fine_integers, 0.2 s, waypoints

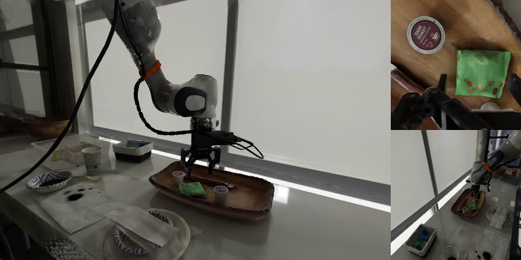R 572 -164 100, 2 4 -100, -75 66 1, 77. Camera 1 -468 407, 85 49 -21, 50 -86 3
57188,-16376,10017,-12895,28319,408,7736

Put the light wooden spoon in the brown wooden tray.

55849,-11843,9878,-14348,27340,602,7778
